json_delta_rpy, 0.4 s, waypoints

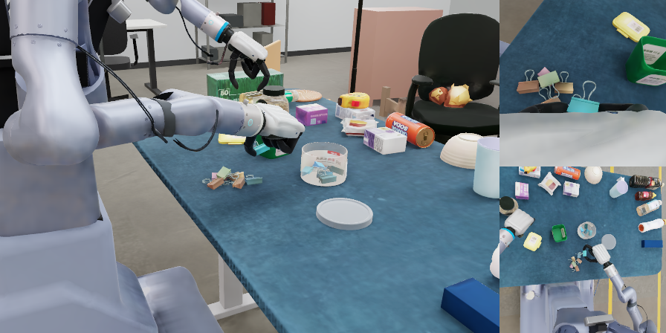R 350 -29 77, -13 72 -68, 92 34 18, 33, tips -19 96 117, -36 123 141, -32 79 89, -45 82 71, -59 81 57. L 448 288 130, -19 -20 -96, 83 -55 -5, 51, tips -3 90 126, 14 134 146, 18 81 91, 33 83 75, 50 82 65. Camera -15 -868 413, 35 86 -38, 93 -38 0

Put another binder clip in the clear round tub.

{"right": {"position": {"x": 102.5, "y": -26.3, "z": 15.5}, "rotation": {"roll": -15.1, "pitch": -1.1, "yaw": 8.6}, "grip": 0.18, "thumb": {"thumb_x": -0.1, "thumb_y": -0.2, "thumb_z": 0.3}}, "left": {"position": {"x": -0.1, "y": -0.2, "z": 0.0}, "grip": 0.57, "thumb": {"thumb_x": -0.1, "thumb_y": 0.6, "thumb_z": -0.7}, "index": {"index_x": 0.0, "index_y": -0.2, "index_z": 0.0}}}
